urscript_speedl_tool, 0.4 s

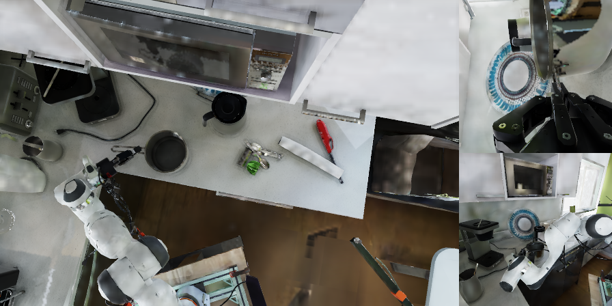R -361 1372 202, 82 12 55, -15 99 1, 5. Camera 1467, 0 99 14, 100 0 0

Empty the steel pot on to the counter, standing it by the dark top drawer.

speedl(in_tool([-0.002, -0.002, 0.000, 0.01, 0.00, 0.00]), a=5)
rq_move(242)
